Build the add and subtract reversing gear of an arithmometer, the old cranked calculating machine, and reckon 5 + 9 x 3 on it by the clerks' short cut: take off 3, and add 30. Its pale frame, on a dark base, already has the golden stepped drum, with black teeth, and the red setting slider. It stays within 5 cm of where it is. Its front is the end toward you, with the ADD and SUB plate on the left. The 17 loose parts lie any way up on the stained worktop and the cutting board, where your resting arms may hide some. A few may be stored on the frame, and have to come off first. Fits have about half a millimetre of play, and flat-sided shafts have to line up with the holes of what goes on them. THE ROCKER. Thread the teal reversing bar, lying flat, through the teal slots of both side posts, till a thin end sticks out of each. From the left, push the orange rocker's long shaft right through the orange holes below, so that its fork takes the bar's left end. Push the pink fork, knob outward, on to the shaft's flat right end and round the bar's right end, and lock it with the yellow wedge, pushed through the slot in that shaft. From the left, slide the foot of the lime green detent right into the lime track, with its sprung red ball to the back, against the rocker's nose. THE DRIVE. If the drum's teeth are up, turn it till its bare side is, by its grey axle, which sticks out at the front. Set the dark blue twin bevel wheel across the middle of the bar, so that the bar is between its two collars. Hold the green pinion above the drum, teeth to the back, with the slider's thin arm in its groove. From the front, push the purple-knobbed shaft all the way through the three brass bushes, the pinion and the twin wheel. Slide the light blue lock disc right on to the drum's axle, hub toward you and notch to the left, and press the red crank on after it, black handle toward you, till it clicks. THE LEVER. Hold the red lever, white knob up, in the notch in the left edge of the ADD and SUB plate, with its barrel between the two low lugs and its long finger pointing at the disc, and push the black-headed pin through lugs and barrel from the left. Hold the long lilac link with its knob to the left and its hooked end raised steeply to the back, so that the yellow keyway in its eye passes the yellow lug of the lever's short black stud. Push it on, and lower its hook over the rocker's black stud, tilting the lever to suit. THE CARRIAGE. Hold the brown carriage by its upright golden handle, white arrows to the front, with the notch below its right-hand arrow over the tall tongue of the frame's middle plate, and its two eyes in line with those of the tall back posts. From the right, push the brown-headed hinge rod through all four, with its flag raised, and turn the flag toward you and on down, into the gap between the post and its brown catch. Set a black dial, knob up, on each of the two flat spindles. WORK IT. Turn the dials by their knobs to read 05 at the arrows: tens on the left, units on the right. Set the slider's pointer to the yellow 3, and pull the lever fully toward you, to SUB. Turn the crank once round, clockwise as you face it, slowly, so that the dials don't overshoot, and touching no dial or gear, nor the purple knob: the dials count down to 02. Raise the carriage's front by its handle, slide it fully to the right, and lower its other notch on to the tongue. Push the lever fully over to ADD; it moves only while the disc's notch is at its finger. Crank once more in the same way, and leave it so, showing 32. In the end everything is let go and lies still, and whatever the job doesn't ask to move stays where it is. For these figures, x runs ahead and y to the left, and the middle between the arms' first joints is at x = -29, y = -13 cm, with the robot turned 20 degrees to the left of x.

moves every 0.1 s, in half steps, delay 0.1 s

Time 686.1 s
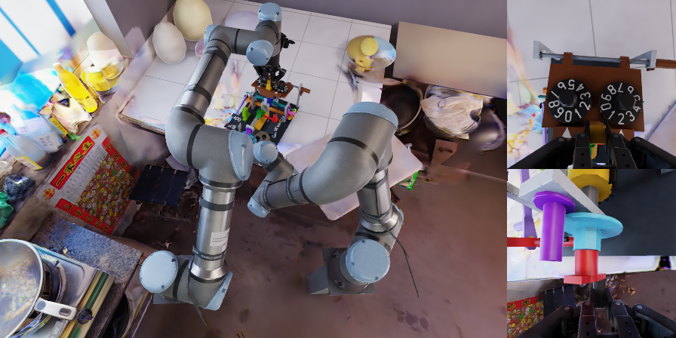C562 R481760405466583545578551464017 L513713463503600504590499457019

L527504481
L529504483
L530504481
L531504480
L534504480
L534504480
L533504478
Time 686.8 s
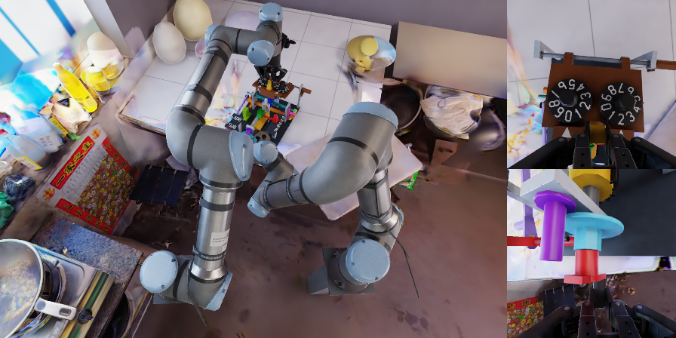C562 R481760405466583545578551464017 L514713463503600504590499457019

L531504480
L531504480
L533504478
L534504477
L537504477
L538504475
